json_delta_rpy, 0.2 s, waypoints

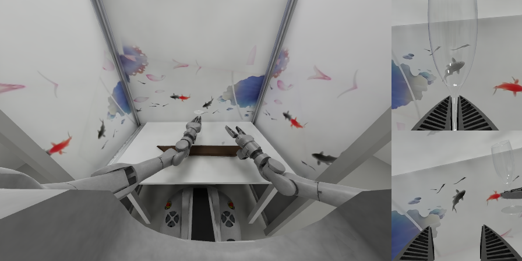R 390 -219 179, 96 26 6, -26 93 24, 78. L 528 1 186, 95 -29 10, 29 96 0, 9. Base. Camera -237 23 577, 83 0 -55, 0 -100 -1

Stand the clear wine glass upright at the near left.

{"right": {"position": {"x": -2.0, "y": -6.0, "z": 0.0}, "rotation": {"roll": 6.9, "pitch": 3.2, "yaw": -0.8}, "grip": 0.67}, "left": {"position": {"x": 0.0, "y": 10.0, "z": 15.0}, "rotation": {"roll": -6.5, "pitch": 2.0, "yaw": 0.7}, "grip": 0.03}, "base": {"forward": -0.9, "left": 0.8, "turn_left": 0.0}}
